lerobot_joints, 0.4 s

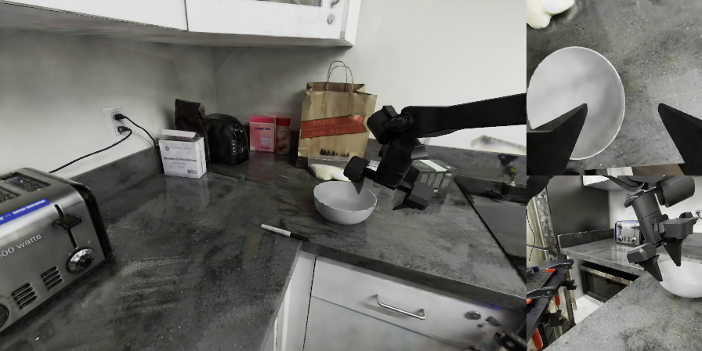R joints -14 133 115 -48 9 45, 527 -153 89, 35 -24 -91, -84 -51 -19, 85. Camera 153 331 407, 83 -36 -43, -40 -92 1
{"j1.pos": -13.6, "j2.pos": 133.2, "j3.pos": 114.7, "j4.pos": -47.9, "j5.pos": 8.6, "j6.pos": 45.4, "grip.pos": 99}

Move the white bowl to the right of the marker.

{"j1.pos": -13.4, "j2.pos": 131.5, "j3.pos": 117.1, "j4.pos": -52.0, "j5.pos": 8.7, "j6.pos": 45.7, "grip.pos": 99}
